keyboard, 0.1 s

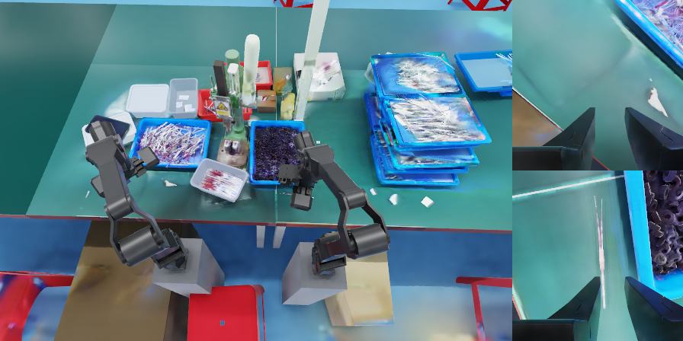R 146 873 405, -5 99 10, 21 -9 97, 17. L -388 802 407, -16 97 20, 77 0 63, 21. Camera 941, 0 88 47, 100 0 0

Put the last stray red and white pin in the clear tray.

R> f9 e1
